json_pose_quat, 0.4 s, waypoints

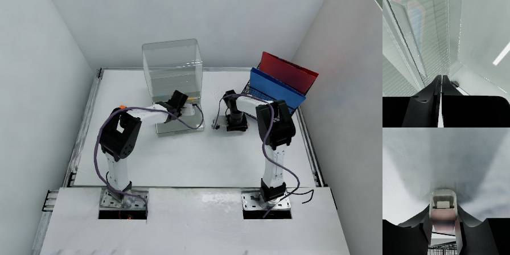R 357 -246 12, 2 -15 -99, 99 10 1, 26. L 428 152 86, 67 12 -73, -73 -9 -68, 0. Camera -166 17 965, 48 0 -88, 0 -100 0
{"right": {"position": [0.357, -0.246, 0.012], "rotation": [0.060, 0.668, 0.740, -0.048], "gripper": 0.026}, "left": {"position": [0.428, 0.152, 0.086], "rotation": [0.287, -0.700, 0.612, -0.230], "gripper": 0.000}}

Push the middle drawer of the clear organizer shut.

{"right": {"rotation": [0.059, 0.669, 0.739, -0.049], "gripper": 0.015}, "left": {"position": [0.439, 0.147, 0.084], "rotation": [0.289, -0.700, 0.604, -0.249]}}
